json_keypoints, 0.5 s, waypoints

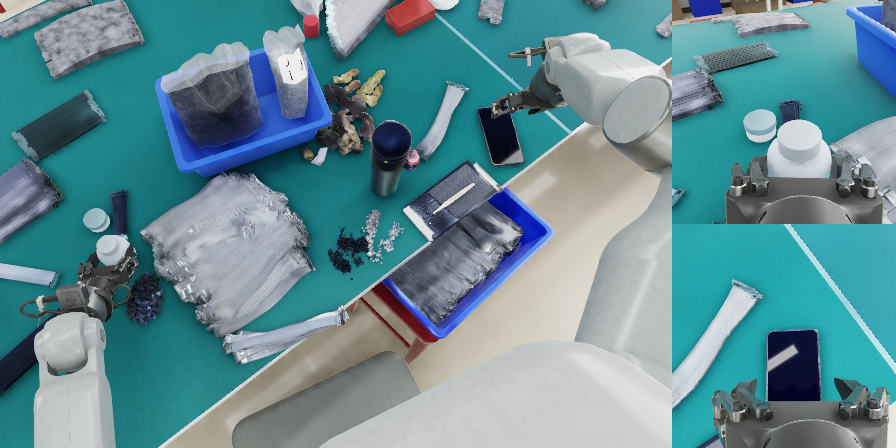R 571 -659 91, 31 -10 -94, -31 -95 0, 88. L 657 268 50, 80 -22 -56, -26 -96 1, 65. Camera 116 1 1051, 36 -17 -92, -42 -91 0
{"right": {"points": [533.8, -647.1, 204.6, 588.0, -607.8, 91.3, 554.5, -710.9, 91.3]}, "left": {"points": [560.6, 295.0, 117.4, 645.3, 227.1, 50.6, 667.7, 309.6, 49.9]}}

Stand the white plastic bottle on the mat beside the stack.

{"right": {"points": [534.1, -646.9, 204.9, 588.4, -607.2, 91.5, 554.6, -711.2, 91.6]}, "left": {"points": [471.9, 287.9, 151.3, 563.0, 240.0, 85.7, 574.7, 282.9, 85.6]}}
